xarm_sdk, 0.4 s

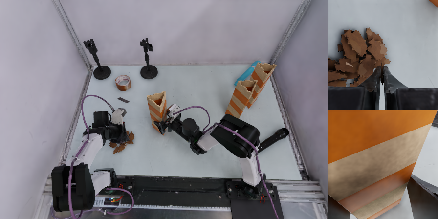R 316 91 98, 65 76 -3, 76 -65 0, 73. L 222 258 52, 48 -40 -78, -26 -92 31, 2. Camera -184 21 963, 53 6 -85, 4 -100 -4
right.set_servo_cartesian([315.9, 91.0, 97.8, -176.8, -88.2, 46.0])
right.set_gripper_position(723)
left.set_servo_cartesian([222.1, 257.9, 51.7, 158.6, -32.6, -3.6])
left.set_gripper_position(19)

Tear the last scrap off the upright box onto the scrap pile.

right.set_gripper_position(663)
left.set_servo_cartesian([221.2, 255.3, 46.5, 157.0, -33.0, -3.2])
left.set_gripper_position(0)
